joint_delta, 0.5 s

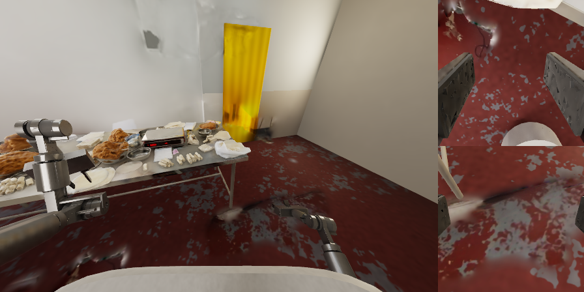R joints 110 -76 -85 -78 17 52 -9, 606 -445 -240, 73 -2 -68, -1 -100 2, 94. L joints -141 -72 82 -102 2 142 -21, 491 678 118, 19 17 -97, 66 -75 0, 51. Torso joints 114. Base. Camera 53 -1 573, 87 0 -50, 0 -100 0

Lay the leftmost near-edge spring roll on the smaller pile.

L500500500500500500500499 B524493477
